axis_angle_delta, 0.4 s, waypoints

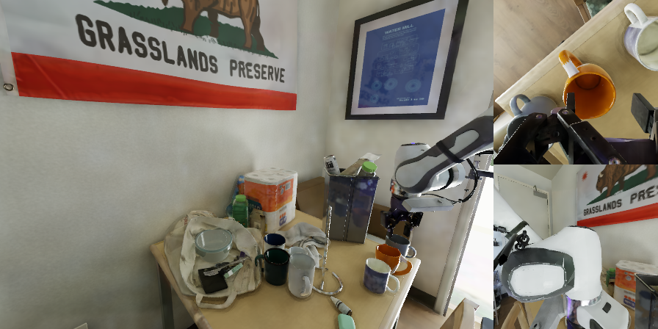R 435 -268 190, -2 -7 -100, 62 78 -6, 60. Camera 279 604 604, 75 -62 -22, -63 -78 1

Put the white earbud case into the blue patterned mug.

position: -1.7 16.7 -0.9; rotation: -0.24 -0.46 -0.85 10.2; gripper: 6.1
